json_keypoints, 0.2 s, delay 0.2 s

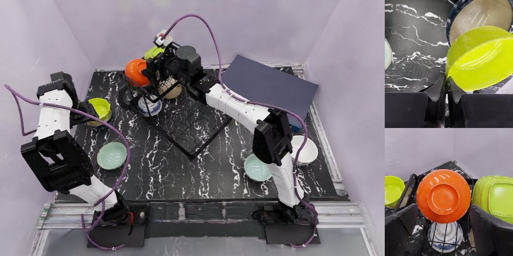R 459 187 312, 58 82 -4, 82 -58 -3, 68. L 338 424 154, 19 17 -97, 87 42 25, 3. Camera -126 25 850, 51 2 -86, 0 -100 -2
{"right": {"points": [389.5, 89.1, 316.5, 422.5, 212.6, 313.4, 494.8, 161.6, 311.2]}, "left": {"points": [314.2, 403.4, 269.8, 347.4, 428.8, 156.8, 327.7, 419.4, 151.1]}}

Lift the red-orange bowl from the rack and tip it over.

{"right": {"points": [398.8, 98.7, 300.1, 430.4, 222.6, 296.9, 503.3, 172.2, 295.2]}, "left": {"points": [328.8, 418.9, 255.7, 360.3, 437.4, 140.9, 343.4, 427.7, 136.5]}}
